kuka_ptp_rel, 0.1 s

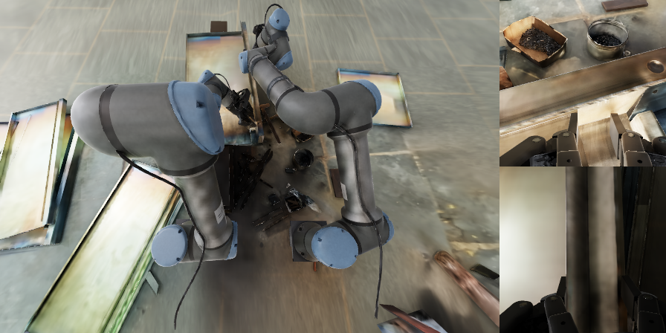R joints -69 -148 -48 -49 105 20, 897 22 282, 29 39 -87, 12 -92 -37, 51. L joints -85 -121 -103 -63 48 111, 566 -10 228, -15 -68 -72, -98 20 2, 31. Camera 65 13 948, 33 0 -94, 1 -100 1

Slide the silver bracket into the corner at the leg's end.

R: GRIP(10.2)
L: PTP_REL {A1 0.03, A2 -0.20, A3 0.29, A4 -0.08, A5 0.01, A6 0.03}
L: GRIP(30.7)
